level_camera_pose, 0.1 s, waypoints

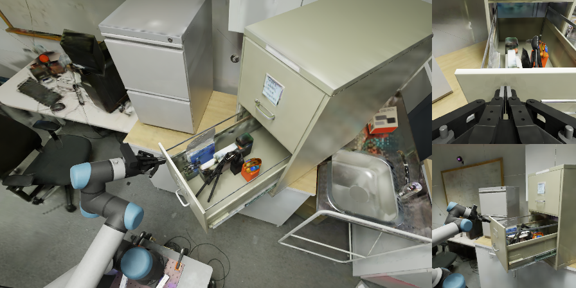R -221 745 435, 72 49 48, 56 0 -83, 1. Camera 1150, 0 82 57, 100 0 0
R445686359572549548556500417001

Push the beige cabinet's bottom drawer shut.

R448686361572550549556500417000
